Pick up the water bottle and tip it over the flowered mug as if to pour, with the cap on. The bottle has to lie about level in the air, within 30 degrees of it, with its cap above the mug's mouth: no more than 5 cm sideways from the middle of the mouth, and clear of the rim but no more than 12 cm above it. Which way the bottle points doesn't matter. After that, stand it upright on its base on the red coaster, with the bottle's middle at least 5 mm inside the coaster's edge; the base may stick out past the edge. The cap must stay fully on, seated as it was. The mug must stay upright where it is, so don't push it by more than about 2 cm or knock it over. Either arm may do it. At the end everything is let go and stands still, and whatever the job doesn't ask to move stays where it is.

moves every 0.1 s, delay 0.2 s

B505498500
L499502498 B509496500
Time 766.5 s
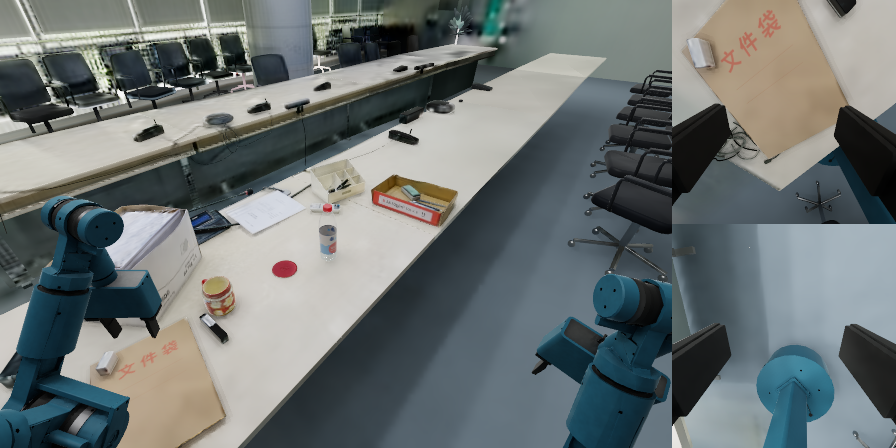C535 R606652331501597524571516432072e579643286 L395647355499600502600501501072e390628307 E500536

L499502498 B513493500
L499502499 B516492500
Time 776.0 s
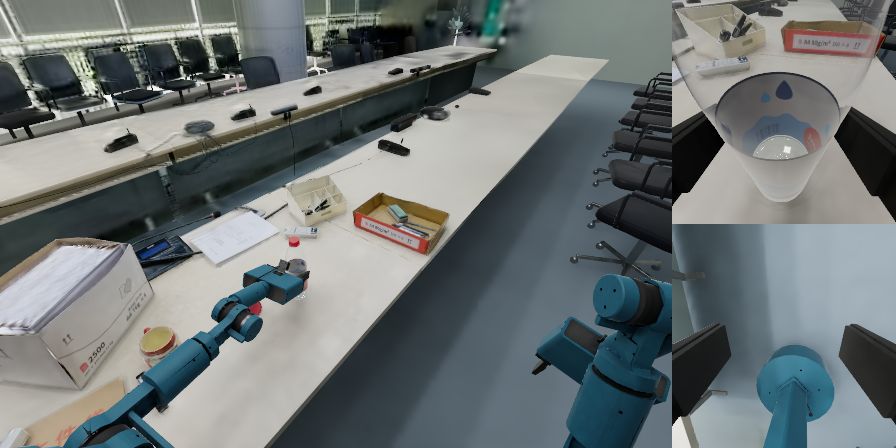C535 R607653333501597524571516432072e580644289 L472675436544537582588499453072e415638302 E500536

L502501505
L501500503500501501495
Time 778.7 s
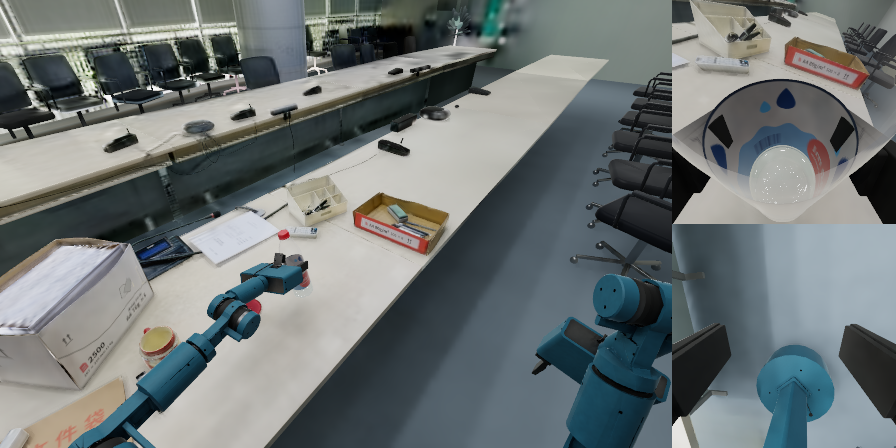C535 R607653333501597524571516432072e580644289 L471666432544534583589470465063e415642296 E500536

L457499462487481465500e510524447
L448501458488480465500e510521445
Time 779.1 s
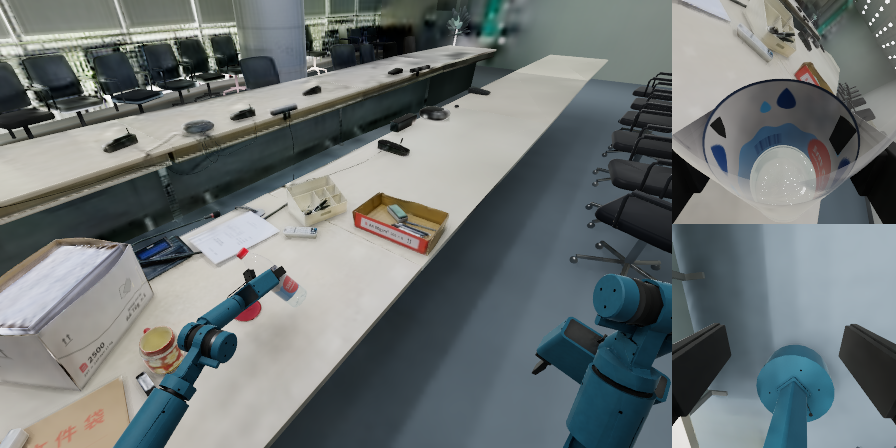C535 R607653333501597524571516432072e580644289 L455664416537529588565424498063e419653275 E500536

L439501452492481473500e510508449
L445502454494483477500e508505455
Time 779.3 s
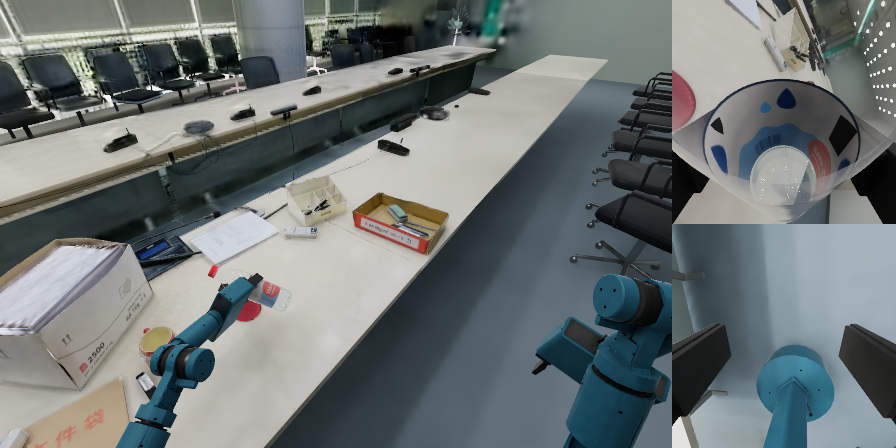C535 R607653333501597524571516432072e580644289 L442664407530528591544411513063e421656263 E500536

L454501460495486483500e507502463
L466500469496490488500e505500473
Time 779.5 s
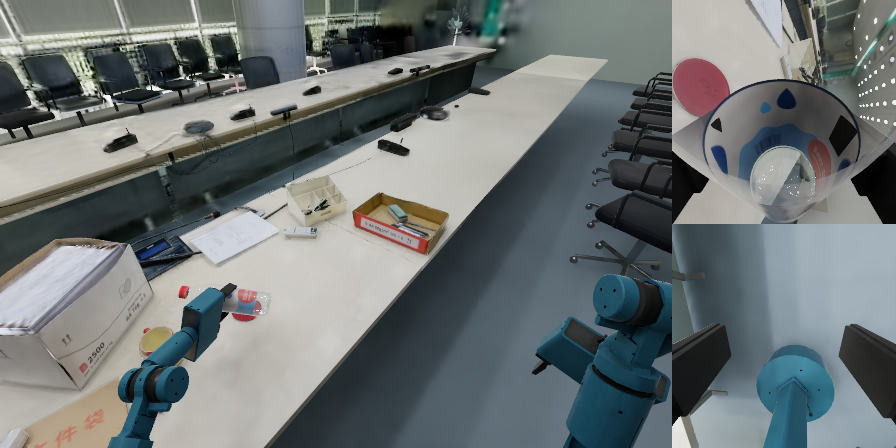C535 R607653333501597524571516432072e580644289 L429664397523529593523405523063e422658253 E500536

L480500481498494493500e503500484
L493500493500498498500e501500494
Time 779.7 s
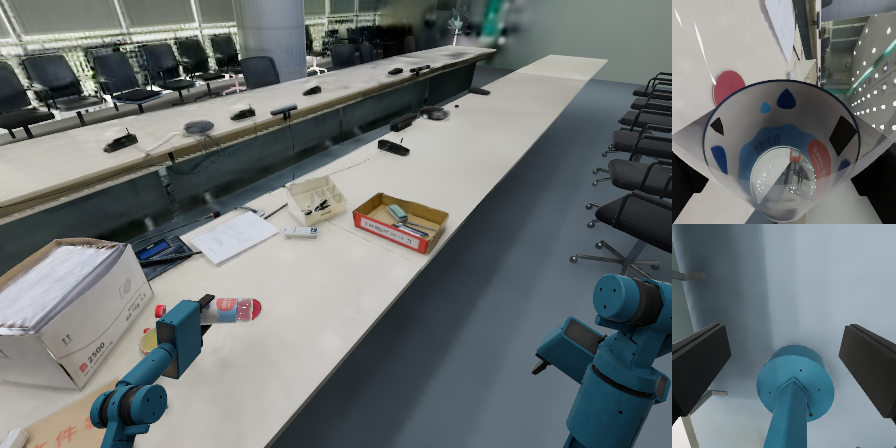C535 R607653333501597524571516432072e580644289 L420665388517530594509405529063e424658245 E500536

hold
hold
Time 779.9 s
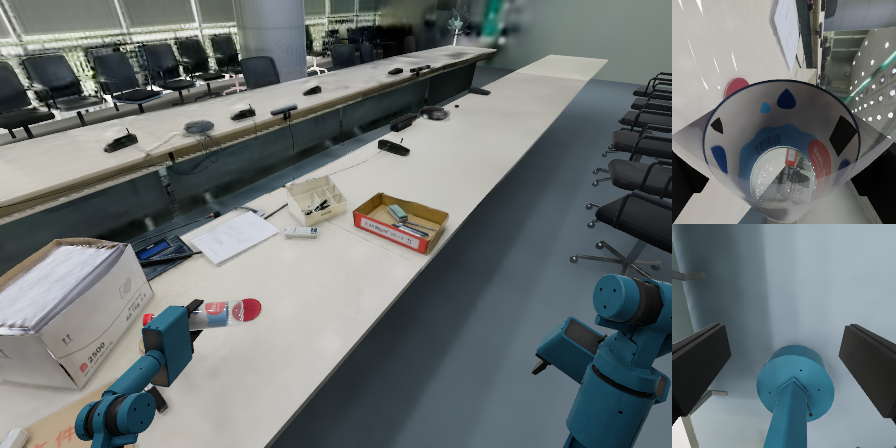C535 R607653333501597524571516432072e580644289 L416664385515530594505405530063e424658243 E500536

hold
hold
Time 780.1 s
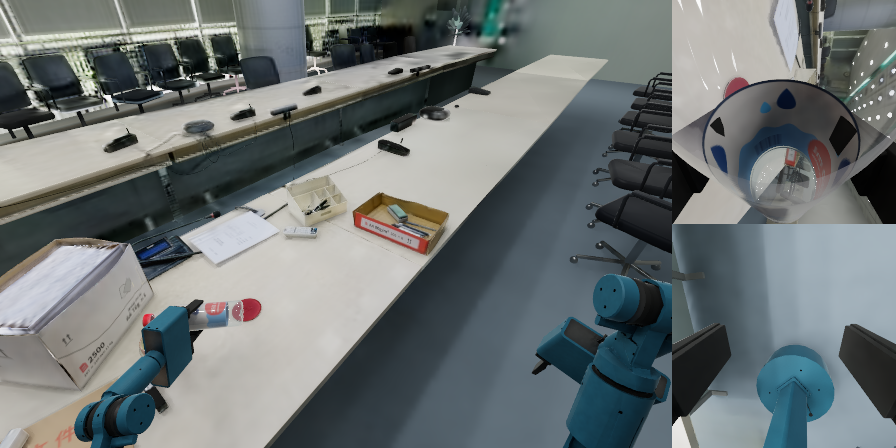C535 R607653333501597524571516432072e580644289 L416664385515530594505405530063e424658242 E500536

L503501505500502504500e497501504
L512505517500507515500e491501515
L522508532502512530500e484501529
L528509543504517542500e479500540
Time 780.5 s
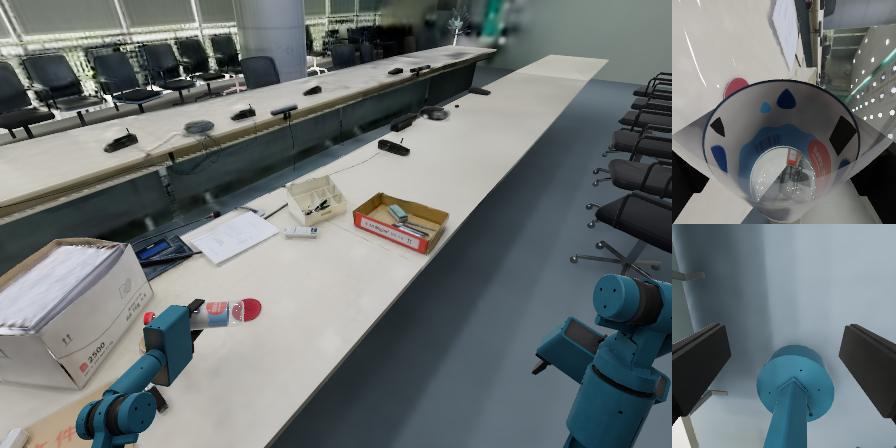C535 R607653333501597524571516432072e580644289 L417665387516531594511405529063e423658244 E500536

L530507548505520550500e475497548
L526503549506520554500e473493551
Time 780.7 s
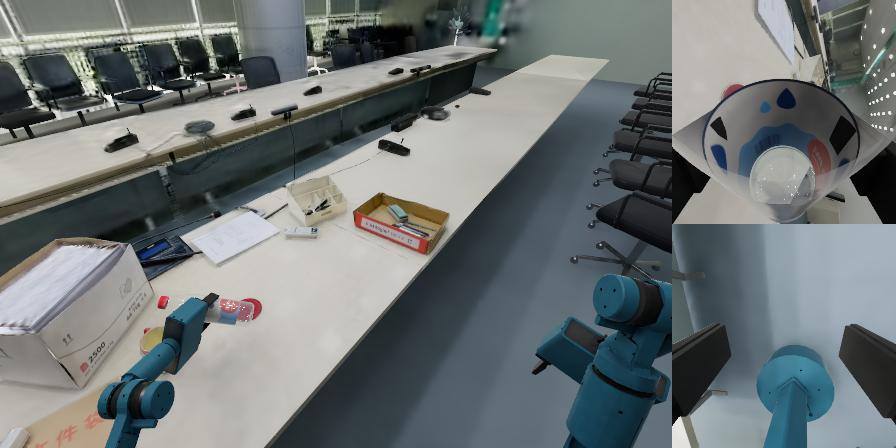C535 R607653333501597524571516432072e580644289 L423667395517533593540412524063e419659251 E500536

L521501546507520554500e474490550
L514498540508518549500e477488544
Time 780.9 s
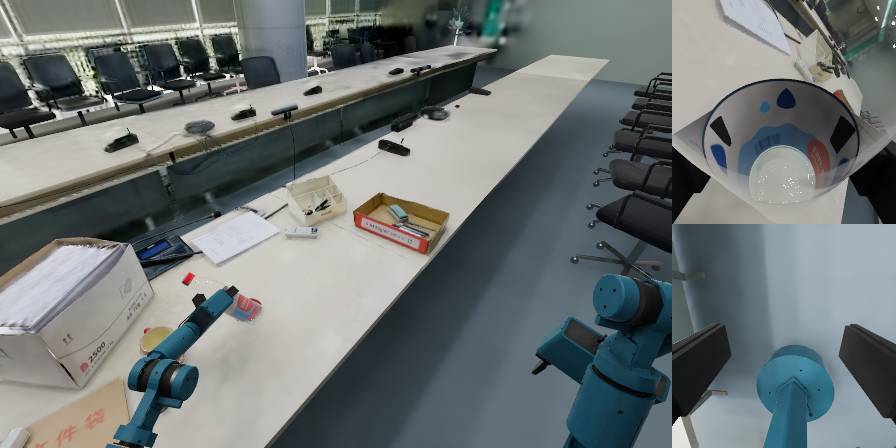C535 R607653333501597524571516432072e580644289 L429669405517537591575435512063e414658262 E500536

L507497531507514539500e482489533
L503498518504508524500e490492520
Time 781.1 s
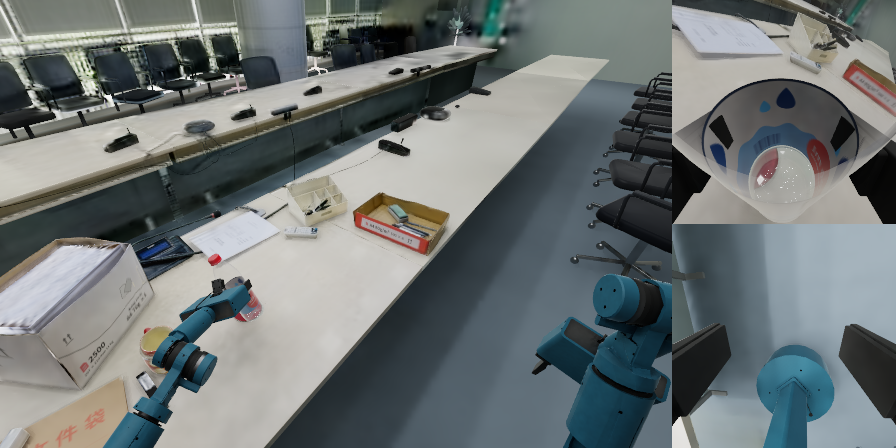C535 R607653333501597524571516432072e580644289 L433670415516538591595470496063e409655272 E500536

L501498506501502508500e496497508
hold
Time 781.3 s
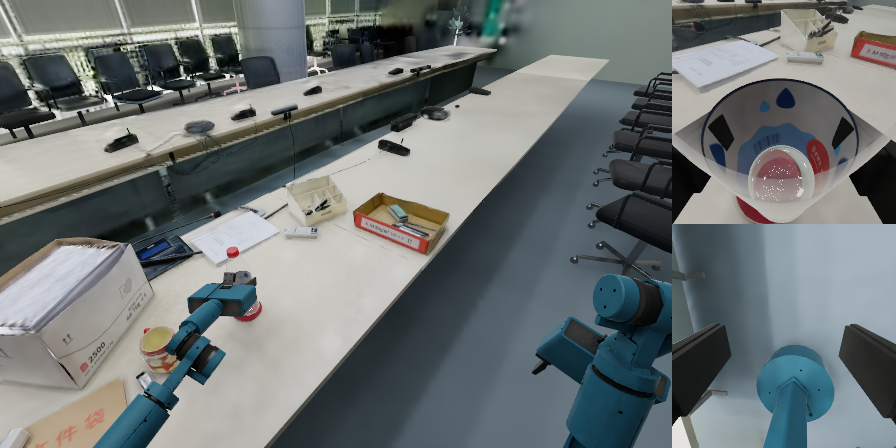C535 R607653333501597524571516432072e580644289 L435670420514538591599496487063e406653278 E500536

hold
hold
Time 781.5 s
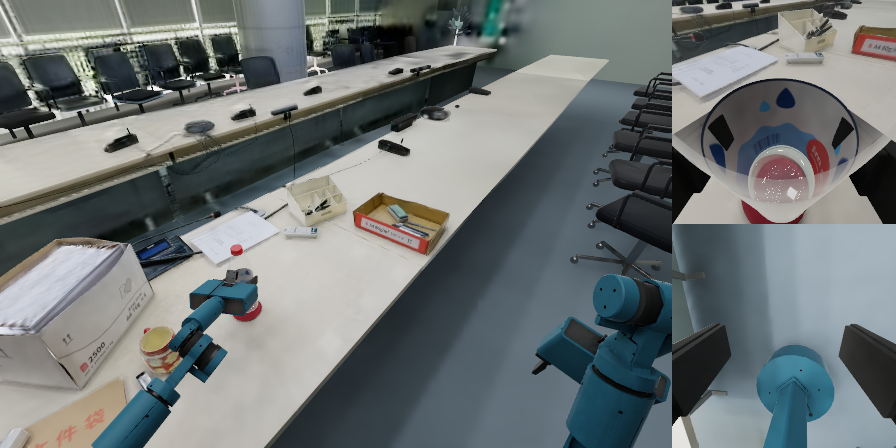C535 R607653333501597524571516432072e580644289 L435669421514538592599500485063e405653279 E500536

hold
L499502501
L498505501
L497506501
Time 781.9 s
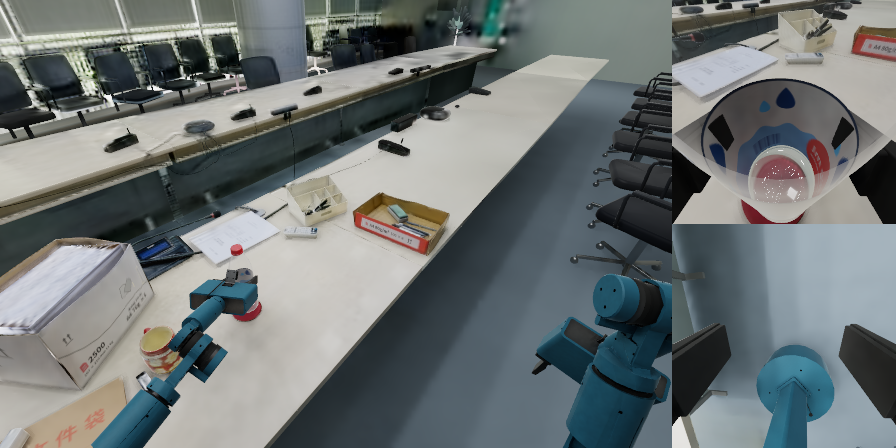C535 R607653333501597524571516432072e580644289 L435670421514538592599500485063e405653279 E500536

L498505501
L498504501
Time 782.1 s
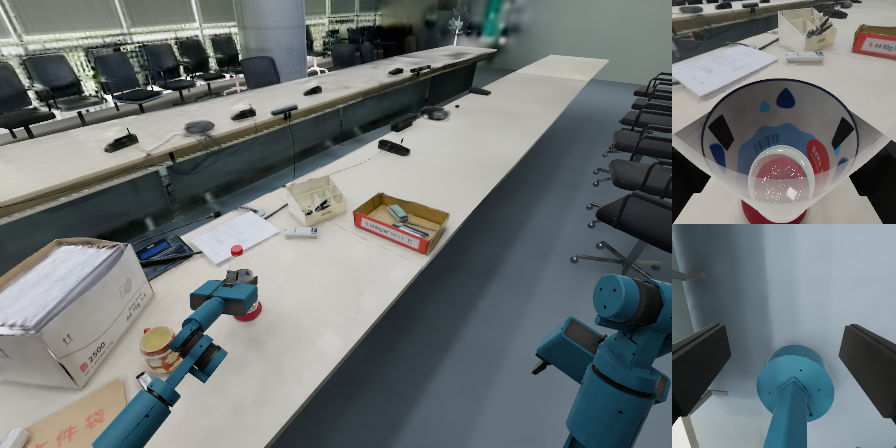C535 R607653333501597524571516432072e580644289 L435671421514538591599500485063e405653279 E500536

L498504501e493500501
L498503500e492500501
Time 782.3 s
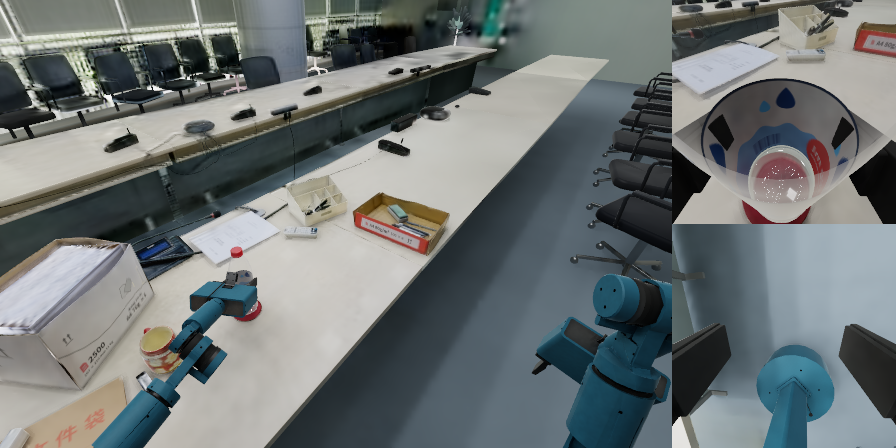C535 R607653333501597524571516432072e580644289 L434672422514538591599500485063e405653279 E500536

L499503500
L499503501
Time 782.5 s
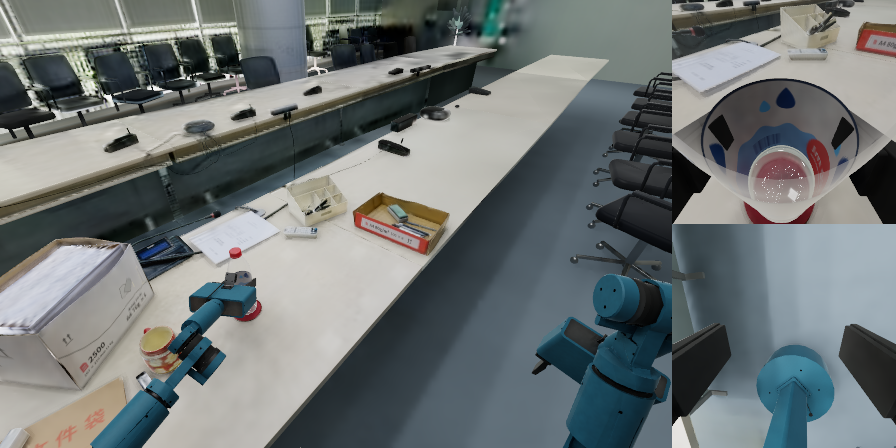C535 R607653333501597524571516432072e580644289 L433673422513538591599500486063e404653280 E500536

L499502501
L499502500
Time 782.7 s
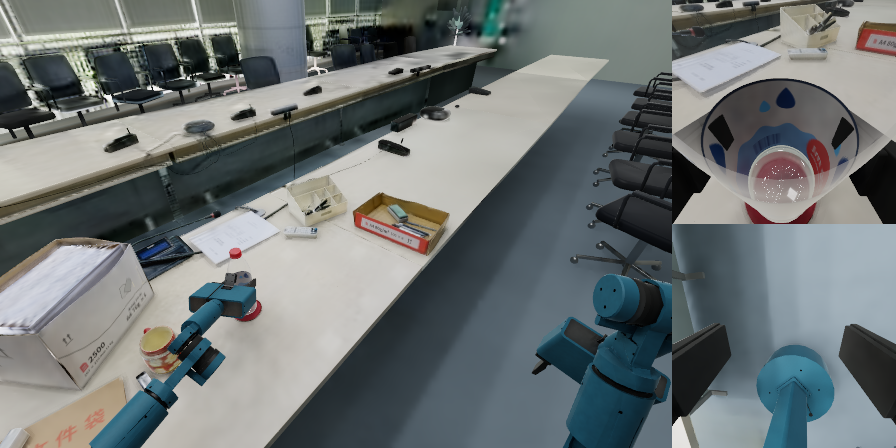C535 R607653333501597524571516432072e580644289 L433673422513538591599500486063e403653280 E500536

L499502500
L499502500
